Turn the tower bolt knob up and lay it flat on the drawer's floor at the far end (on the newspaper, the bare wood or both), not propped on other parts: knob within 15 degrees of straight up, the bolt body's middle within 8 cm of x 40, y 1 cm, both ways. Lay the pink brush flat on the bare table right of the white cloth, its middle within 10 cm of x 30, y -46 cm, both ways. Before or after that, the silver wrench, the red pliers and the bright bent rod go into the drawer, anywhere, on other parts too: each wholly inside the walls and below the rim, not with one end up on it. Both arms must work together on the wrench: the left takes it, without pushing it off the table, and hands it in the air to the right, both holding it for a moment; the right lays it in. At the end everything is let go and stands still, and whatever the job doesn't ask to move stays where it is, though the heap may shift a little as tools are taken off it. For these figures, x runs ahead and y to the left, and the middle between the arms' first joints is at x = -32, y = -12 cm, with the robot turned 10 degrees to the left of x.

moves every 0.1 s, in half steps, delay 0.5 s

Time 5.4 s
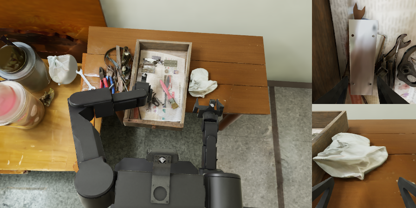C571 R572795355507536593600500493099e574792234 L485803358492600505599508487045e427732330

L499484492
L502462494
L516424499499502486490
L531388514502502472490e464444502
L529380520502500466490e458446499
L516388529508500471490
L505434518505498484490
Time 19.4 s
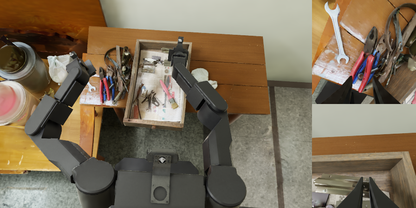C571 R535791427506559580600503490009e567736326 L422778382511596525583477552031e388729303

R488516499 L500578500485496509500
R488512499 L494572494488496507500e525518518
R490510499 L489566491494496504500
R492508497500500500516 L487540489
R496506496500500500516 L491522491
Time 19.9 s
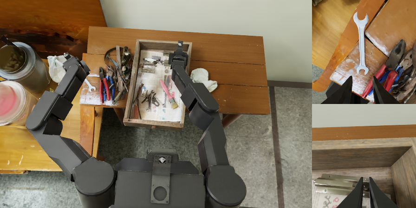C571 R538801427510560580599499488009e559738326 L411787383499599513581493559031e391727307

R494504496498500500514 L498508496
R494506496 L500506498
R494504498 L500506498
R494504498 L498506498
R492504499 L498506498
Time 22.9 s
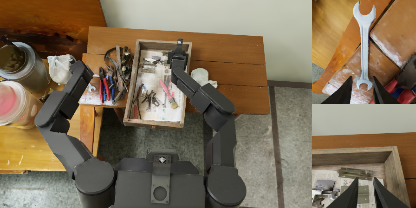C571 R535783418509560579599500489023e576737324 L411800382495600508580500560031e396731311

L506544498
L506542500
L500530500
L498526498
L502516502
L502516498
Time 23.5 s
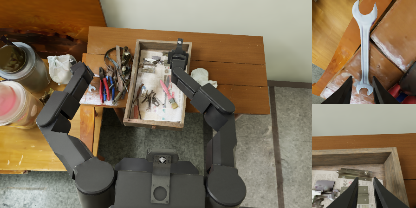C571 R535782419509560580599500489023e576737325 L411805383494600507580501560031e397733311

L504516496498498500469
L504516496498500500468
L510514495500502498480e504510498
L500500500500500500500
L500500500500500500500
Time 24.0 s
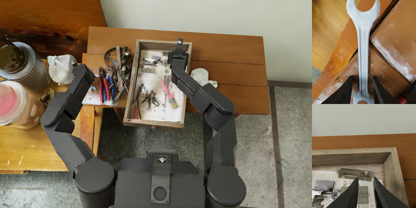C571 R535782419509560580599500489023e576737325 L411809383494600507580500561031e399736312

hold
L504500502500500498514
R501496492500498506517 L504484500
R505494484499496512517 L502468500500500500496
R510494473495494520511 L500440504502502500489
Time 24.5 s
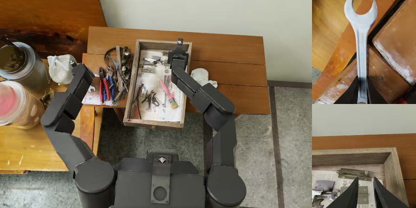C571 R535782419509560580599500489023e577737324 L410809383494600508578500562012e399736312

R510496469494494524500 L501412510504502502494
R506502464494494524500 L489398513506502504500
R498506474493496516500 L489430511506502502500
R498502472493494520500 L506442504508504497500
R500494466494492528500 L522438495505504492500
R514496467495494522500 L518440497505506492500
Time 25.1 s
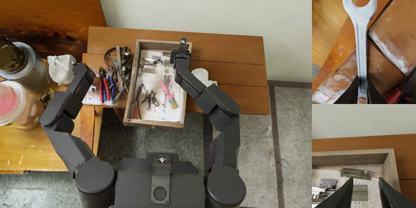C571 R537778416500560580599509493040e583737322 L413803382496600505578500563012e398733312

R516502469493496520500 L532448502509506485500
R502496466492492527500 L552462495511508477500
R502494468496492524500 L552468493511508479500
R514496467495496522500 L551476487509508479500e485502483
R512498465492494527500 L555474488511508477500e485504483
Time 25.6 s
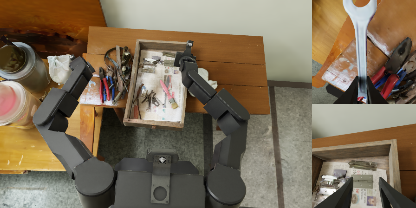C571 R538777410487562577597524497040e593740317 L416791383499600507579497561012e395728311

R506496468494492524500 L548472491511510481500
R514494469495494522500 L553474489511510477500
R512494465494494524500 L561476488510510475500
R512496469493496522500e522530463 L561476488509510477500
R512496469494496524500e520530461 L565474490511510477500
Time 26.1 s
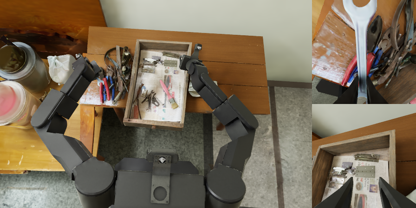C571 R541775403471562573591542501040e602743310 L430786381518598512581478555012e393729309

R508492465494494526500 L580472491512512473500
R514496469493494522500 L577476489510512475500
R516494471495494522500 L575476489508512475500
R512492467494494526500 L577472489510512473500
R514496469493496522500 L569474490510510475500
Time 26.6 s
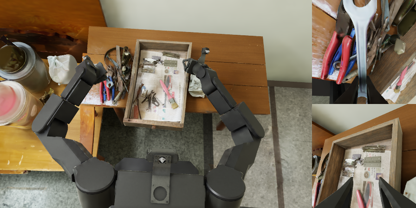C571 R543772396455558568581558504040e609747302 L443782379536592517578461548012e392734306

R516496471495496520500 L573476487510510475500e526548492
R514492467494494524500 L575474489510510473500e532550492
R514494469493494522500 L573474487510512475500
R516496471493496522500 L571474487511512477500
R512492471494494526500 L571472487510510473500
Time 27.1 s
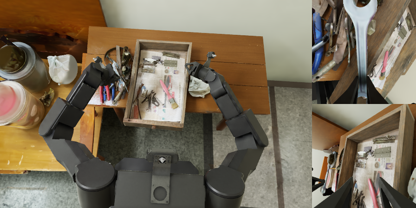C571 R545769389440550563568573507040e614751294 L460779377556581519572442538012e396742304

R510496473495496522500 L569474488508510475500
R508500475493496520500 L571476485508510475500
R502498474494494524500 L571472487510510473500
R503498480495496522500e490530475 L565472488510510475500
R499502482493496522500e482534477 L569476486508510475500
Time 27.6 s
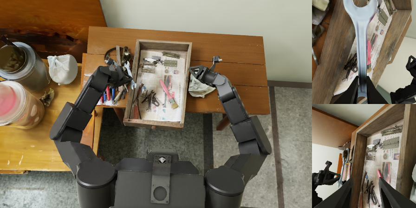C571 R547765381426538556550586507040e618754286 L478775374574565519559424528012e403753303

R487500485492494527500 L569472488508510473500e552542495
R479500487494494526500 L565476490508510475500e552540495
R483508491492496525500 L567480490508508475500
R481510489490496527500e459548487 L562482492506508476500
R479510491492496525500e453552487 L556484494504506476500
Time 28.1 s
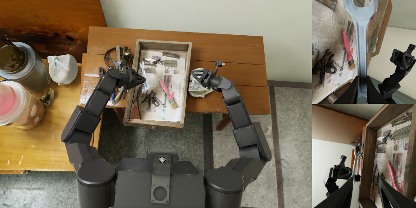C571 R549763376419528551536593507040e618758281 L493772371585549516546413519012e411761302

R478508493492496527500 L562484492504508476500
R484508493492496527500 L560484492506508476500
R488508495494498524500e455542487 L558484492505508478500
R490512495493498516500e453540489 L536490496501504486500
R488512503495502510500 L526492498501502490500
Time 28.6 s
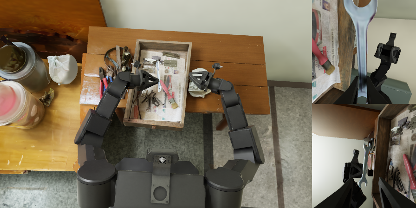C571 R544761373411513544517598505040e613764279 L510767368595529511528404508012e422770301

R494510506 L524490498503504490500
R496510506 L530490496503504488500
R492508505e470520500 L526490496501504490500e530510498
R492508505e468520500 L520494495499504492500
R492502505496500506500 L516492499501502492500
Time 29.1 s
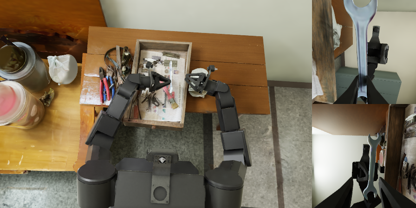C571 R540761371408500540501600502040e604772277 L523764366599513506513401503012e433774301

R496510500 L512492501504502494500
R498510504 L512492501502502494500
R496510504e480514497 L514492499502502494500
R496512502e478516497 L510492499
R494504502498502506500 L504494500
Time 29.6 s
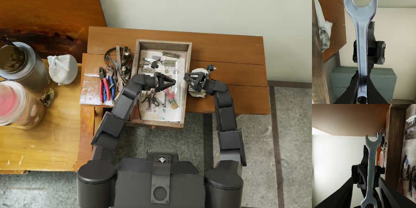C571 R538760372408500540501600502040e601774278 L529763365600505503504400501012e438776300

R498506502 L500496500
R500508502 L500494500
R500508502 L500494500
R500508502 L500494502
R498508500 L500496500
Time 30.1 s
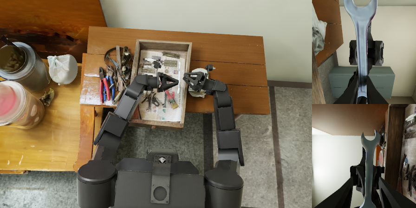C571 R538761372408501540502600502040e599775278 L532762365600501501501400500012e441776300

R498508498 L500496500
R500506498
hold
hold
hold
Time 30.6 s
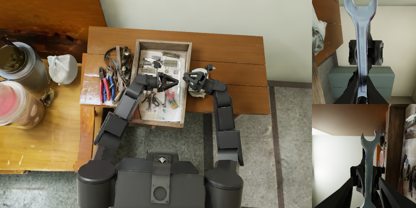C571 R538761372408500540501600501040e598776278 L532762365600501501501400500012e441777300

hold
R486500507
R477502514
R471500514
R475498512
R477492512
R479490511
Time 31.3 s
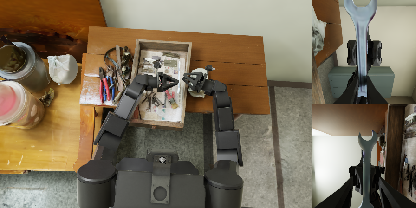C571 R537762372408501540501600501040e597776278 L532762365600501501501400500012e441777300

R479492509
R484492507
R486492507
R486492507
R486492507
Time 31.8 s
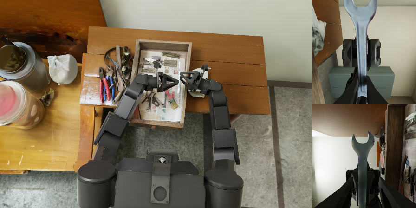C571 R533764374409500541500600500040e594777280 L532762365600501501501400500012e441777300

R488492505
R492492505502500500461
R494492504502500500461
R494492502502498500475
R494496500500498500488
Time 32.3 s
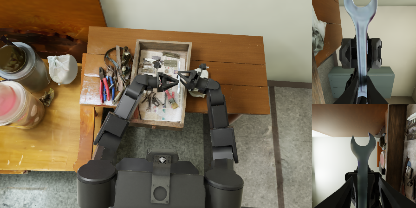C571 R530763375409500541500600500040e593777281 L532762365600501501501400500012e441777300

R496496502500500500488
R496496502500498500488
R496496500 L500498500500500498487
R498496500 L500498500500500500487
L502500500500500500489
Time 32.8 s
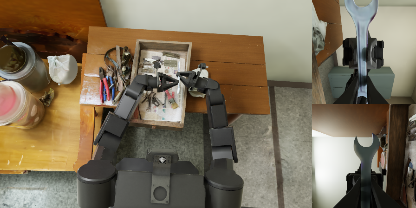C571 R530763376409500541500600500013e592777282 L532763365600501502501400500013e441777300

L502498498500500500489
L502500500500500500489
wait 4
L502500498500500500529
L502500498500500500529
L502500498500500500524
L498504500500500500506
L496504502
L498504502
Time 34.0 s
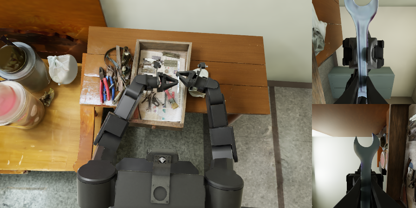C571 R529763376409500541500600500013e592777282 L532762365600500502500400500013e441777300

L498506502
L478504501
L460504501
R500506504501500492490 L434504504500498504500
R498510506503498486490 L410510508501494510500
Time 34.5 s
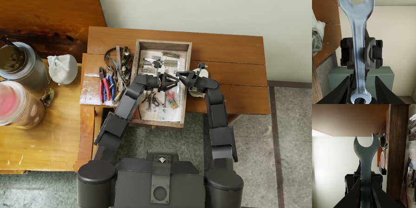C571 R529763376409500540500600500013e592777282 L532762365600500502500400499039e440777300

R496508506503496486490 L422508507501494508500
R501514512504496476490 L428508507501496514525
R503526516506494466490 L426512509500496524525
R503518514504494474490 L435508510501494522515
R503518516504496474490 L433502514503494522500e454480501
R501528514506494466490 L433502512504496524500
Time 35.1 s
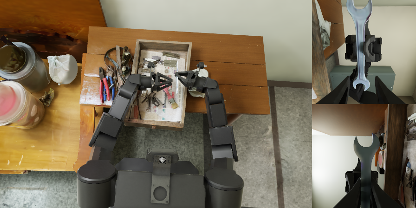C571 R528763376408503539504600501013e592776283 L522762365600503502503400500039e434776299

R501522512504494474490 L441496514503496518500
R503516516506494474490 L427500519505494522500
R503526516506492468490 L427504515504494526500
R503520512504494476490 L439502512501494522500
R505518516504496474490 L435500514503496522500
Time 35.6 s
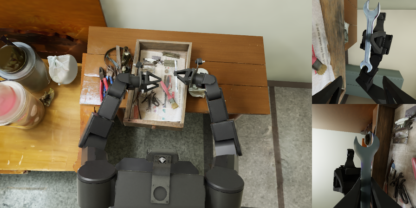C571 R527768379409522535526596506013e595771289 L509766366598518504518402503062e423772298

R505528516506494466490 L435506510502498526500
R503518514504494474490 L441506510502496524500
R503516516504496474490 L433502512504494524500
R505526516506494466490 L433508510502496526500
R503520512504494476490 L440506508501496522500
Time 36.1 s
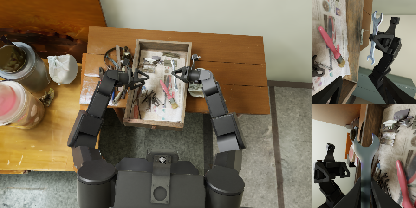C571 R525773381414540531546588512013e597764296 L494767369593534509534406504062e413766298

R503516516504494476490 L435504512501494522500e452450503
R503526516506494468490 L431510510500496528500e452444503
R501518514504496474490e487484521 L435508510500496524500
R495514512504494476490 L431504514501494522500
R489522515506492470490 L431512510498496526500
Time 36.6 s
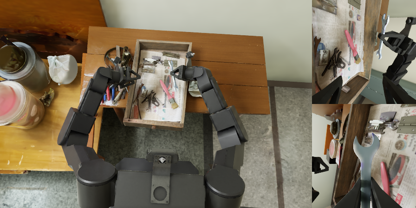C571 R524778384424559528565574519013e597759302 L481769371585551511551414505062e405759299

R493514514504494476490 L433512510497494522500
R491512515504494476490 L427506517499492522500
R497522514506492468490 L423514513500492526500e464444500
R493518510504492476490 L433510512499494522500e466444500
R491514513504492476490 L421508513498494524500
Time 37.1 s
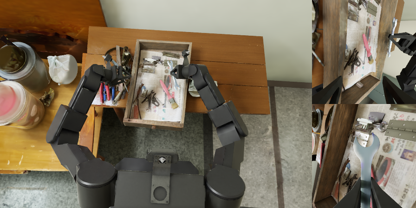C571 R525784387439574528579556525013e595754307 L469771373574565513565425506062e397750299

R497520516506492468490 L421512515498492526500
R493514514504494476490 L433512510497492522500
R489514515504494476490 L427508511499492522500
R497522516508494467490 L419510511500492528500
R497518512504494476490 L430508509497492520500e478454499
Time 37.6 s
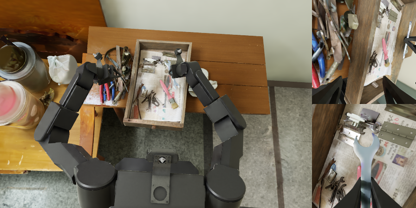C571 R524788389455585528588536532013e591749313 L455773376561578516578438508062e391741300

R494536506503494480490 L429510511497492520500e480454501
R503560508504496474490 L421518511498492528500
R502554504503496480490 L436516508497492520500
R496544498499498492490 L456534503497494518500
R502544500 L466552506499494520500
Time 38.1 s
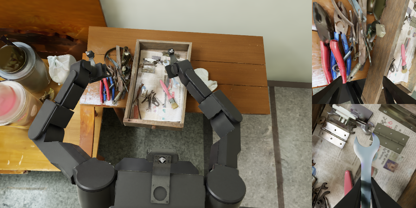C571 R523793392474592530591513538013e585745318 L442776378545588517588453512062e388735300

R506540500 L482570503497494520500
R502534494 L502580500495494516500e523518519
R500520496 L520574495495500510500
R498512498500498498520 L514564493494500506500
R498508498500498498520 L502552498
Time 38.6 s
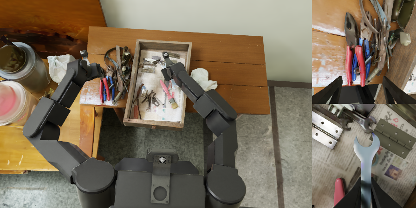C571 R523801394485594532591501542013e580744320 L431781380528594519594469515062e387730301

R502486494500500498518 L496538498
R501466490 L498522496
R499440482500496498500 L496510498
R507428478500498496500 L496508498
R507430486 L496508498
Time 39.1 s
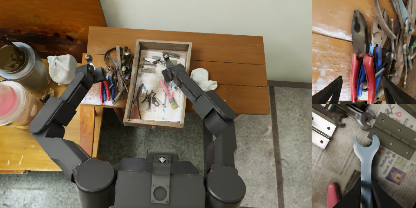C571 R523806394485594531591501541022e579746320 L431795382519596519596478518062e391733304

R500444468495496492508 L496508498
R500462444485496487508 L498508498
R501470456491496489505 L500506498
R501476452489496487500 L502504498
R506478437483498483500e513458515
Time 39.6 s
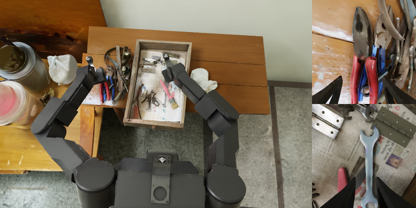C571 R524797389487595527591500540031e582744319 L431797381518597518596478519062e392734305

R503480448487496487500e513450517
R509480447489494485500
R510490435483498485500
R509496447487494485500e501430522
R512512465495494488500e501460512
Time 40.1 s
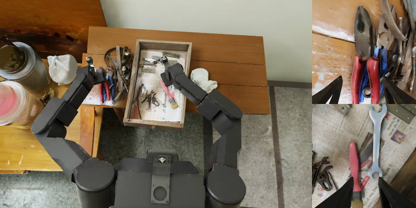C571 R523790376496599513591498541038e585740320 L431798381518597518596479519062e392735305

R516528473497498492500
R518538467496498494500
R514538469
R510532471496500498500e502486504
R509520481e497470508
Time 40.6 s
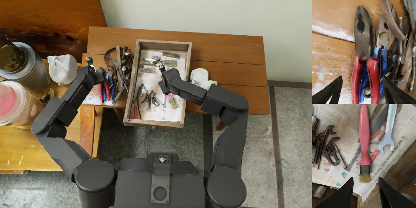C571 R524787363506600500590495543038e586727325 L431798381518597518596479519062e392735305

R516510497501498492500
R509504509
R506516502
R506520500e491480509
R508522501e489474509
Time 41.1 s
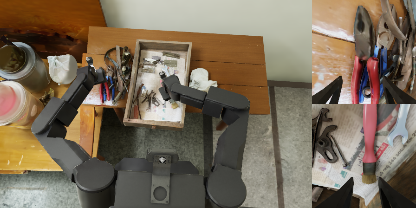C571 R525795356508600496590495543038e586726325 L431798381518597518596479519062e392735305

R513514509504498494500
R501502512
R498502504
hold
hold
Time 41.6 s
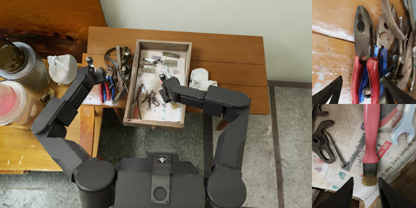C571 R526798355508600495590495543038e585723326 L431798381518597518596479519062e392735305

hold
hold
hold
hold
R502512498500498500500 L504514500500498500500
R504524498500494500500 L512526501500494500500
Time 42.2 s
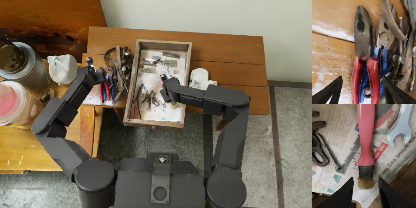C571 R527799356509599497590493543038e584721327 L431798381518597518596479519062e392735305

R506532500 L514538499
R506542498e490512501 L510540501
R504538496e488508503 L498532502
R504528496 L494526500
R502516500 L496518500
R504516494 L496512500
R499512492498502500462 L496506502500500500460
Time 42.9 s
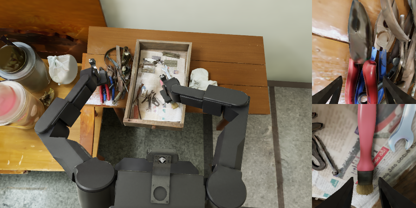C571 R527802357509600498589493546038e584722327 L434803381518597519596479520062e394737306

R500508494498500500462 L496506500500500500460
R500506494498500500474 L496504500500498500460
R500504494498500500474 L496504500500498500460
R500506494498500500474 L496504500500498500460
R498484494 L492482499
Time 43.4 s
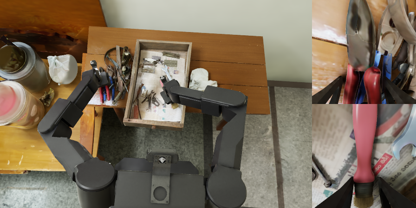C571 R528807357510600499589492546033e582723327 L434807382517597519596479521057e395739306

R498460494 L488462497
R495420510 L490418499
R490390531e503414514 L494380506
R491384545506500504490e499406514 L493362520510502499490
R495398540506500500490 L498370524512502499490
